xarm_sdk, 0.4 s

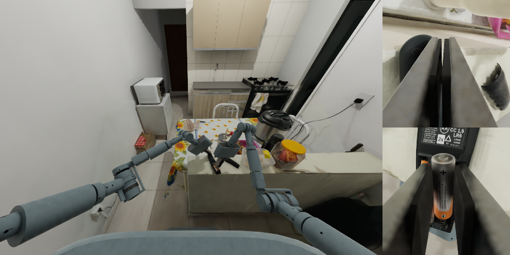R 492 -182 49, -14 32 -94, 26 -90 -34, 13. L 606 -145 31, 13 -64 -76, 15 -74 65, 1. Base. Camera 69 -5 694, 79 0 -61, 0 -100 -1
right.set_servo_cartesian([491.6, -182.0, 48.9, -159.9, 2.6, 17.3])
right.set_gripper_position(128)
left.set_servo_cartesian([606.1, -144.7, 31.0, 139.3, 0.0, 11.5])
left.set_gripper_position(12)
base.move(0.0, 0.0, 0.0)

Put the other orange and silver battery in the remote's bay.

right.set_servo_cartesian([485.0, -182.9, 46.1, -159.5, 5.1, 17.3])
right.set_gripper_position(0)
left.set_servo_cartesian([606.0, -143.1, 28.5, 140.4, 0.2, 11.3])
left.set_gripper_position(21)
